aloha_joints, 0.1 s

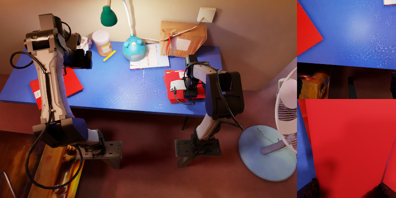R joints 5 94 53 -43 1 -88, 288 -211 35, 10 -1 -99, 99 3 10, 58. L joints 12 78 98 -85 7 10, 274 271 309, 43 -2 -90, -1 -100 2, 94. Camera -197 2 884, 47 -1 -88, -2 -100 0
[0.206, 1.358, 1.706, -1.480, 0.115, 0.182, 1.00, 0.080, 1.646, 0.924, -0.743, 0.011, -1.539, 0.62]

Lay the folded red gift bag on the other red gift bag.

[0.206, 1.358, 1.706, -1.480, 0.115, 0.182, 1.00, 0.079, 1.641, 0.932, -0.743, 0.011, -1.537, 0.49]
